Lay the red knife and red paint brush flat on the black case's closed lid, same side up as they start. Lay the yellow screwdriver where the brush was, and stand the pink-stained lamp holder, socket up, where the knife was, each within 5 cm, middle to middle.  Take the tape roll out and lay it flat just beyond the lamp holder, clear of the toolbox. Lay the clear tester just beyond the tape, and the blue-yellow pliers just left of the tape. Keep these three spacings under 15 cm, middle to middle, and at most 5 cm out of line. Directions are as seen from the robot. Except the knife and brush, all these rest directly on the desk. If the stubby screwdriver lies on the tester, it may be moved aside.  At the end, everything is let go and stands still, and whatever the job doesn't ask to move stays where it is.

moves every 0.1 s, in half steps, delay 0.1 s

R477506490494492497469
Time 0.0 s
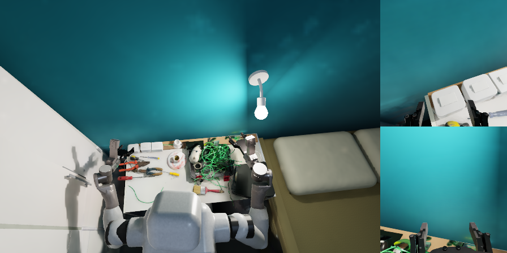C562 R569752371471529591595499530071e585768239 L399784365517558580598501479071e407775239

R452512480487484491469
R416518466479474486480
R396522458472466483500
R381522453470460481500
R379522451470460479500
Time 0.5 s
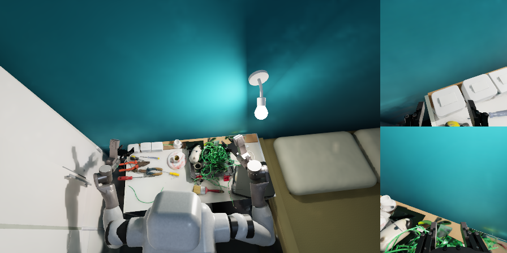C562 R551758364458549577587497549040e593762244 L399784365517558580598501479071e407775239

R375522450470458477500
R374520448470458479500e574404618
R384522445470458479500e582358625
R397538435465458471500e562344639
R411544426465456469500e525352640
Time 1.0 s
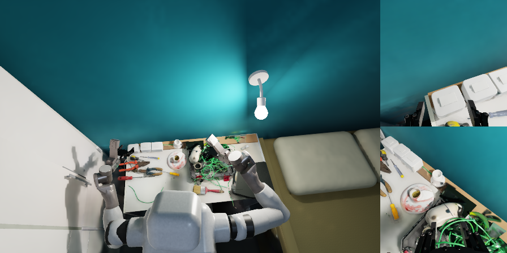C562 R520765350446572542564503576040e606745267 L399784365517558580598501479071e407775239

R416544420463454467500e494358643
R421554405470460465500e472378631
R423562391480464462500e452400625
R434568376488468461500e440434606
R448566374493470467500e430466589
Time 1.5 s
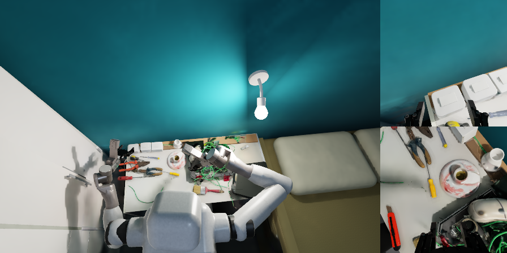C562 R501777328457590510542511590040e603723294 L399784365517558580598501479071e407775239

R462560379494474474500
R470560380492478477500
R475556386492478479500
R478554396494480480500e409476561
R482544413494484484500e413472553
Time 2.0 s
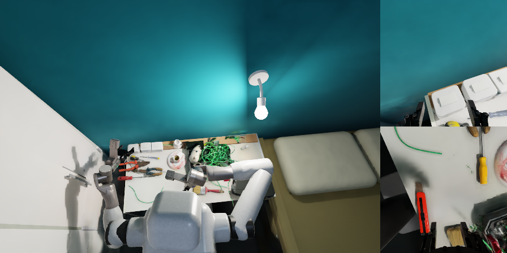C562 R492792299477597496527510596040e586720311 L399784365517558580598501479071e407775239

R489538429496484484500
R491528449497488488500
R492522459497492492500
R496512478e469486513
R499504490e483484508
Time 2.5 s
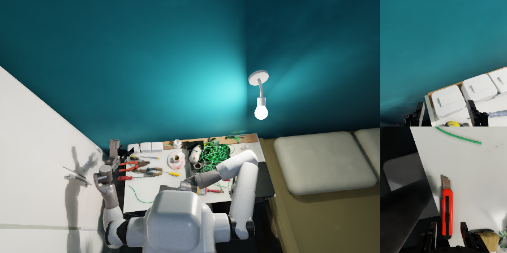C562 R489800285487599491519511598040e570717319 L399784365517558580598501479071e407775239

hold
hold
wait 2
R502520500509500505500
R504542500515500509500
R511556487509500505500
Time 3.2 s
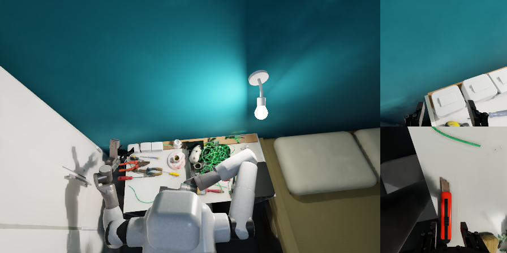C562 R489804286484599499518504598040e569718319 L399784365517558580598501479071e407775239

R509558489502500504500
R505546491
R505536493
R502522496
R502516496
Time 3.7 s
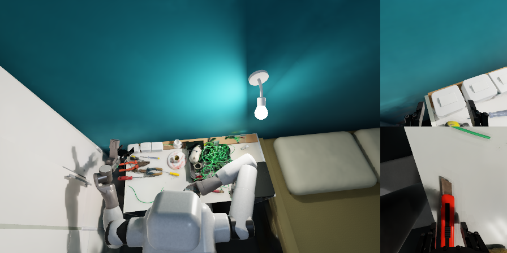C562 R490813285482598500518503598040e571725317 L399784365517558580598501479071e407775239

R500508498500502500460
R500502498500500500460
R500500498500500500473
R500500498500500500477
R500500498500500500477
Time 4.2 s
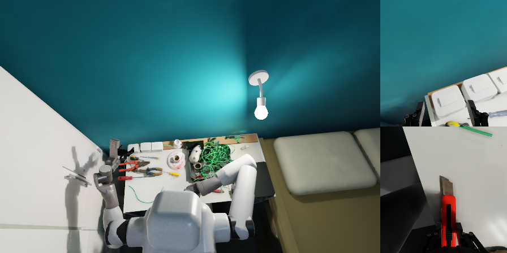C562 R490815285482598500518503598024e571726316 L399784365517558580598501479071e407775239

R500500496498500500477
R502480498494500497490
R502460498489500493490
R495446509491498493490
R495444509493498495490
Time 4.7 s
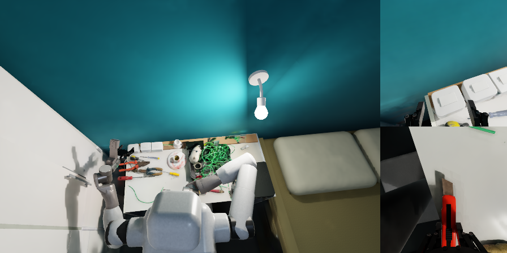C562 R491810283486599494519509598024e570723317 L399784365517558580598501479071e407775239

R495466511
R497488508e493476507
R500498502e494486505
R500498504
hold
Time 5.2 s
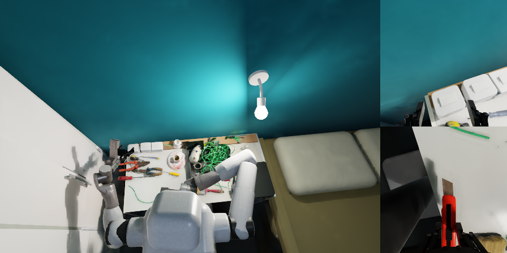C562 R490805284488599492518511598024e570717319 L399784365517558580598501479071e407775239

hold
R521492508494502501490
R546486514488502501490
R577478527482506504490
R597472531476508506490e641468422
R616470539473512507490e641458400
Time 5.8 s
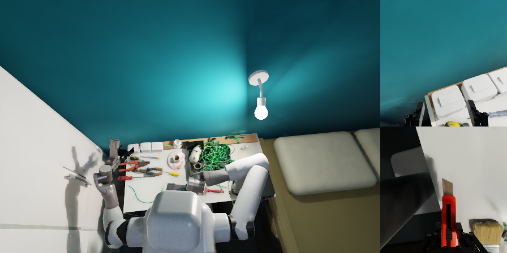C562 R501801286485597481518521596024e584715312 L399784365517558580598501479071e407775239

R627468544472512505490
R639472547480518504490e613446375
R653472550486524503490e606448353
R658476551494528505490e593466338
R651480550500528504490e573496336
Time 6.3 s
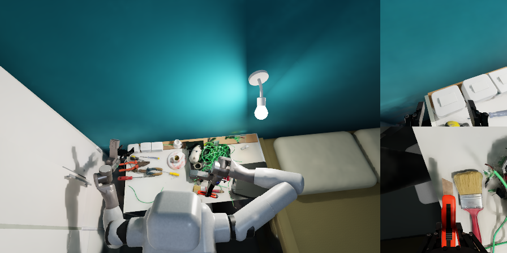C562 R530795295479592468525537589024e610706286 L399784365517558580598501479071e407775239

R635486543506528503490
R624488540510528503490
R624492538514528501490
R624494540516526498490
R623494545518522496490
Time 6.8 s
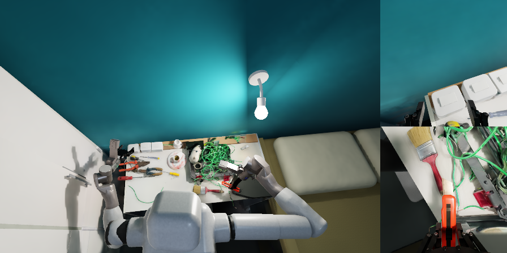C562 R565793305473594480544531585024e620711251 L399784365517558580598501479071e407775239

R624496552519520492490e495496450
R620498555519518490490e500480474
R621504551515518487490
R609506546513516487490
R599504545515514489490
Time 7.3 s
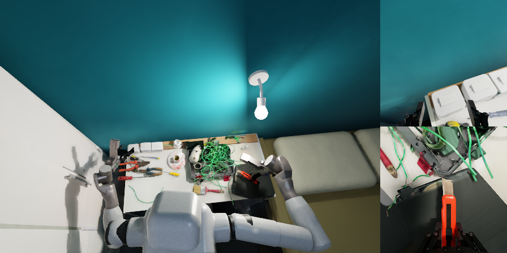C562 R595792319479598500558512580024e620711241 L399784365517558580598501479071e407775239

R572520533511510493490
R552536523508508495490e503486512
R523540508e504484516
R510538495
R499526494
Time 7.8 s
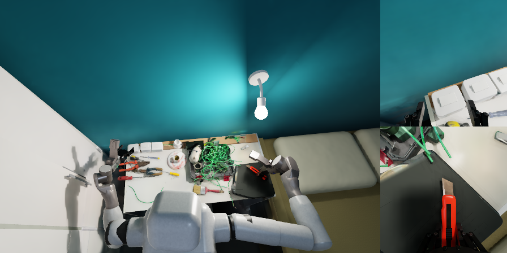C562 R609799326485598509564503577024e620710242 L399784365517558580598501479071e407775239

R498518496
R498508498498498500514
R500504498498498500514
R500502500500500500512
hold
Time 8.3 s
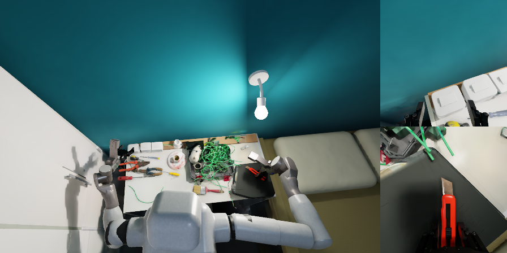C562 R609801326485598508564503577035e620710243 L399784365517558580598501479071e407775239

hold
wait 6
R500476498
R500452500
R473442493496494502500
R444446477492490505500
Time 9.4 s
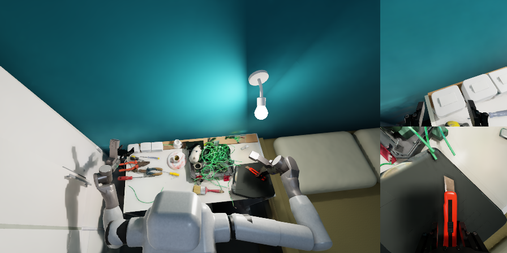C562 R607796324484599506563505577036e620710242 L399784365517558580598501479071e407775239

R412470462486484505500
R395492452482480506500e502484520
R384506445478478506500e503482534
R384510441476478506500
R382512443480474504500
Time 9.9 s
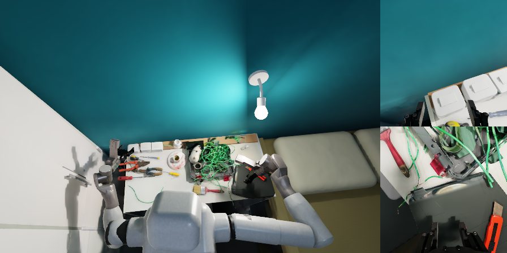C562 R584791313479597489552520583036e620708246 L399784365517558580598501479071e407775239

R380510447482470502500
R381512451484466500500
R381514455486462497500
R390520466495464494500
R397522476501464494500
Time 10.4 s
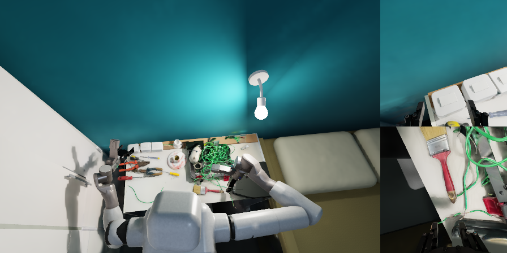C562 R555795301486595471530532590036e619710265 L399784365517558580598501479071e407775239

R416522484505468493500
R427522491508472495500
R445518495506480497500
R459514496504484498500
R482506504506492497500
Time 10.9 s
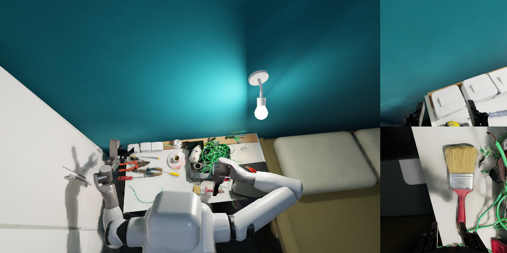C562 R537800297496596472510528595036e611714286 L399784365517558580598501479071e407775239

R497500506
R500498504
R498498504
hold
hold
hold
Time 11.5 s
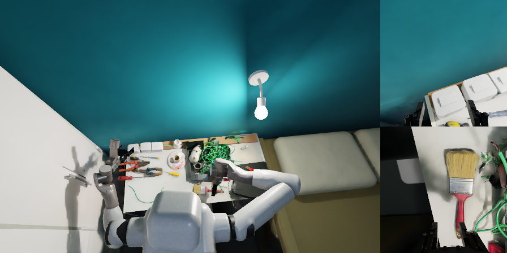C562 R535800297498597474508526596036e608712290 L399784365517558580598501479071e407775239

hold
R497520508508500499500
R494540517514500499500
R495552509514498497500
R495556507514500499500
R498546498510500499500
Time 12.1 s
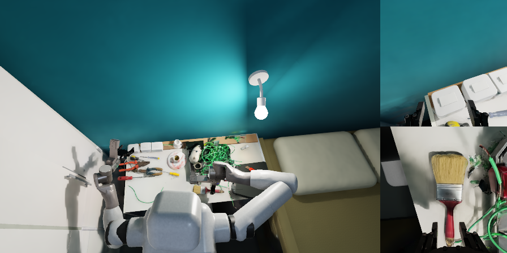C562 R534808302499599486508514599036e607714292 L399784365517558580598501479071e407775239

R499536494506500499500
R500522496
R500514496e493494511
R498506500500500500464e493488511
R500502502500498500464
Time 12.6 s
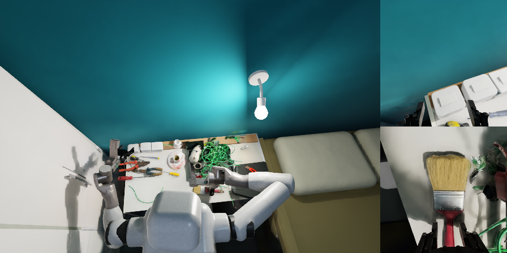C562 R534815301499599490509511599030e606718292 L399784365517558580598501479071e407775239

R498500502500500500477
R500500500500500500486
R500500500500500500486
R500500500500500500486
R501480494490500501490
R505460485480500502490
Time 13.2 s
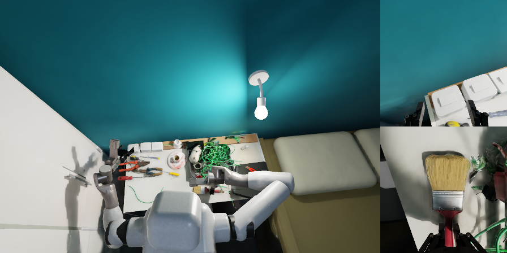C562 R534814301499599488508512599015e606716293 L399784365517558580598501479071e407775239

R508436495476502502490
R510424499474504502490
R507428507478504502490
R507438505482504502490e496444504
R503466506492502501490e496464504
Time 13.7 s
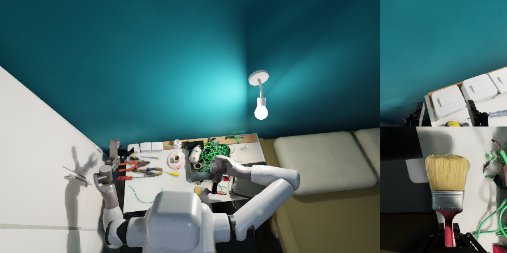C562 R536799296496593464509536593015e606706294 L399784365517558580598501479071e407775239

R503490510
hold
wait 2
R522496504502506504490
R545494508505510506490
R575488511507518511490
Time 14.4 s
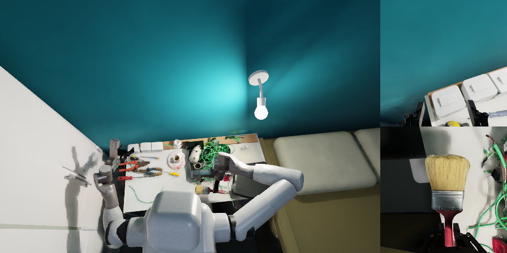C562 R539796298494593464511536592015e608702289 L399784365517558580598501479071e407775239

R594484513509524513490
R608484518511530515490
R613484521513530515490
R619490525514534501490
R619492527513536489490
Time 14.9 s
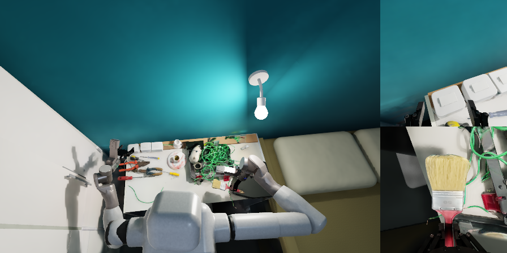C562 R565793302480595476526529592015e620709254 L399784365517558580598501479071e407775239

R624498516508534481490
R624504510506532479490
R610506514506530481490
R598506515509528485490
R569522511507518489490
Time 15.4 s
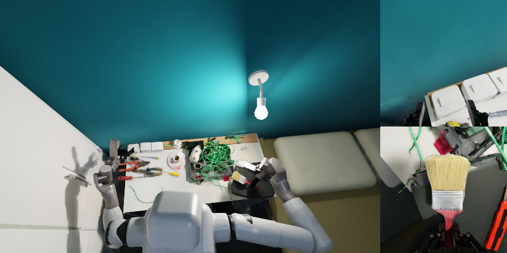C562 R594792308490599489554515583015e620710240 L399784365517558580598501479071e407775239

R547536506503512494490e502478504
R520538498e503476514
R509536493
R499524494
R500514496
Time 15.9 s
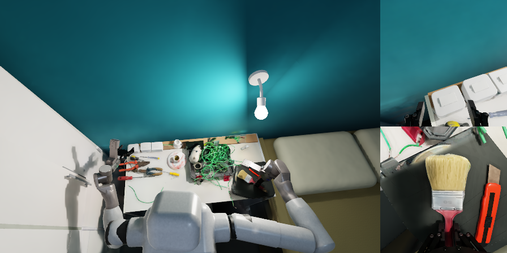C562 R602800309494599492561510579015e620707240 L399784365517558580598501479071e407775239

R500508498500500500515
R500504498500500500515
R498500498500500500512
hold
hold
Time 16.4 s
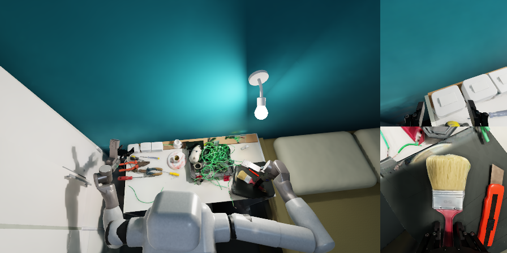C562 R602801309494599492561510579028e620707240 L399784365517558580598501479071e406774239

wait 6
R500476500 L516500494496510502500
R500452502 L531500489492518505500
R504428516506500503540 L550500481487530509500
R507416527511500509540 L566500478483538512500
R511424535517502512530e496480480 L574498475481544514500
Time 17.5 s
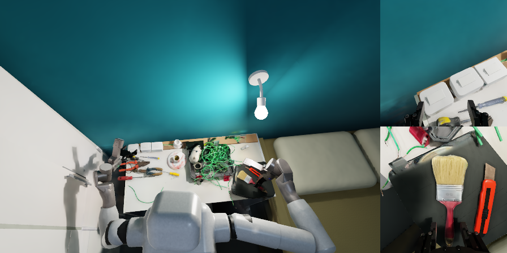C562 R602791310491599493560511579050e619707237 L407785362527564572593502464071e399771240

R514438539519502512510e496476484 L580498472479548516500
R514462523511502509500 L578500474479550516500
R510476517509502507500 L578502478479550516500
R505488510 L577504483481548516500
R503494506e500482502 L577504485481548516500
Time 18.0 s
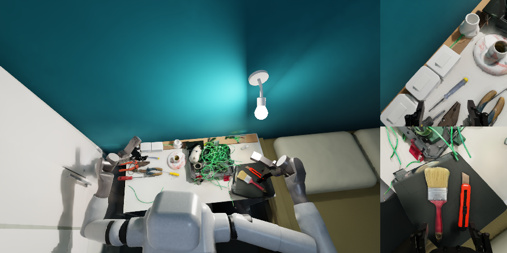C562 R604779317482598505561507579069e619704234 L428785355544579543569502428071e380757252

Re500478504 L569504489490550517500e466430584
R504502496 L562504496498552518500e475434577
R502502496 L554508497502550520500
L558508498502550518500
L566508500502552516500
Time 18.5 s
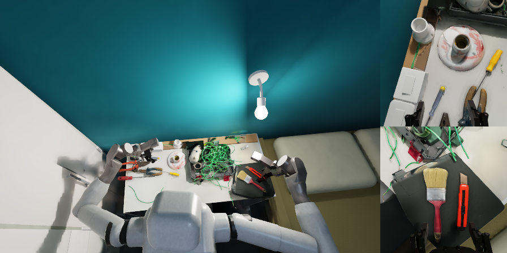C562 R604779317482598505561507579069e618701234 L445787352544588518530504405071e375744271

Re501480506 L566510502502552518500e524456586
Re499476506 L565510504502552518500e525438590
R504504496 L559510506502552518500
L561510506500552518500
L563512506500552518500e554430585
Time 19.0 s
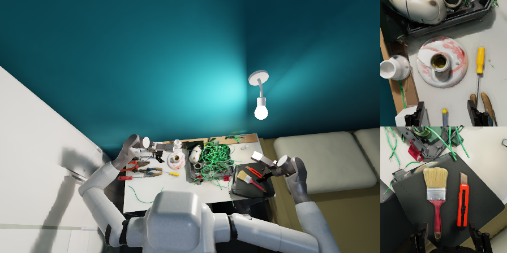C562 R604779317482598505561507579069e618699234 L461790352535594499483505402071e383733291

L553510507502546518500
L547508508504542516500
Re499480506 L541508504501536512500
Re499478506 L535508505501530512500
R502502496 L523506506501520510500
